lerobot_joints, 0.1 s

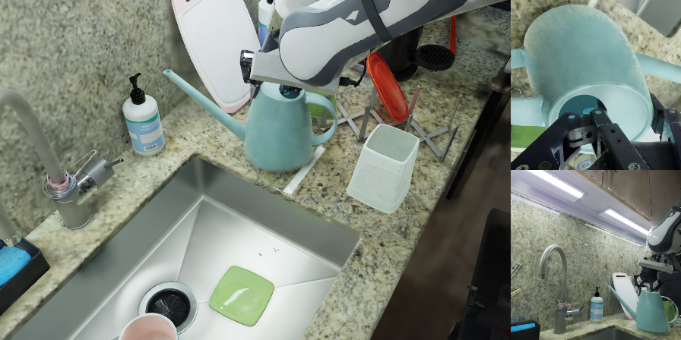R joints -18 22 -2 -113 0 153 45, 655 -229 311, 30 -10 -95, 87 43 23, 41. Camera 359 401 871, 30 -59 -74, -89 -45 0
{"j1.pos": -17.6, "j2.pos": 21.6, "j3.pos": -1.7, "j4.pos": -113.0, "j5.pos": 0.4, "j6.pos": 153.1, "j7.pos": 44.6, "grip.pos": 47}

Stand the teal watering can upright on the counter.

{"j1.pos": -17.9, "j2.pos": 21.3, "j3.pos": -1.4, "j4.pos": -113.3, "j5.pos": 0.5, "j6.pos": 153.0, "j7.pos": 44.6, "grip.pos": 1}
